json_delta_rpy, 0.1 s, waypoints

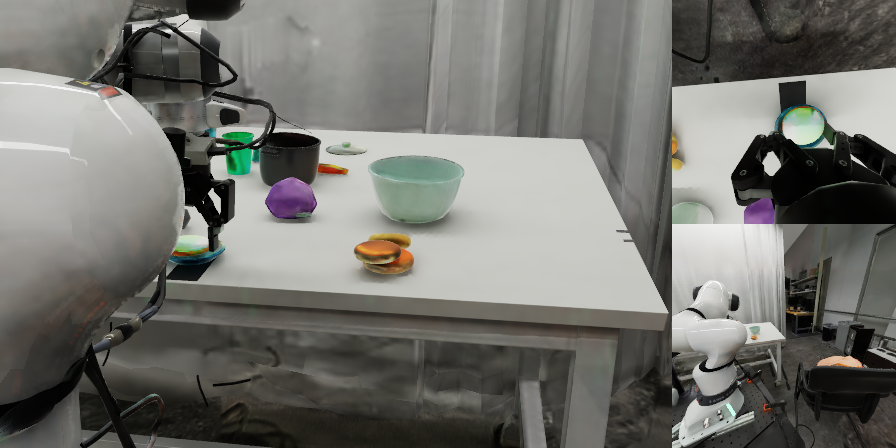R 736 -116 23, -1 0 -100, 39 92 0, 71. Camera -411 -131 442, 93 -16 -33, -17 -99 0

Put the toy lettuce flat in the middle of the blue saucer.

{"arm": {"position": {"x": 6.6, "y": -1.4, "z": 1.2}, "rotation": {"roll": -0.2, "pitch": -0.3, "yaw": 0.7}, "grip": 0.35}}
